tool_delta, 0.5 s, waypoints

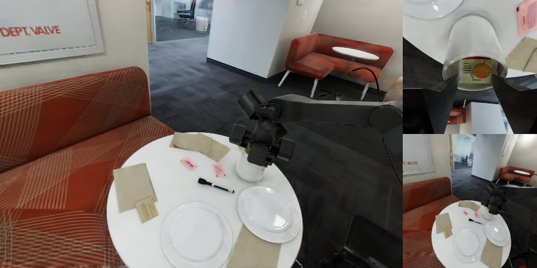R 236 414 496, 19 87 46, -93 1 37, 49. Camera 522, 7 60 80, 99 -11 0

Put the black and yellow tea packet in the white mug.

R500500500500500500515
